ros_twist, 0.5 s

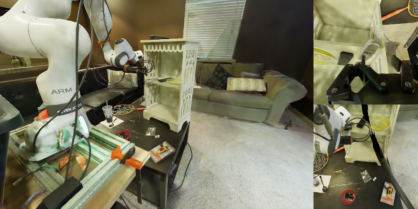R 687 133 473, 69 -3 -73, 2 100 -2, 62. Camera -204 -507 674, 79 45 -41, 49 -87 0

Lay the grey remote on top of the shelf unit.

twist: {linear: {x: 0.009, y: -0.002, z: -0.014}, angular: {x: 0.01, y: -0.17, z: -0.27}}
gripper: {position: 0.062}
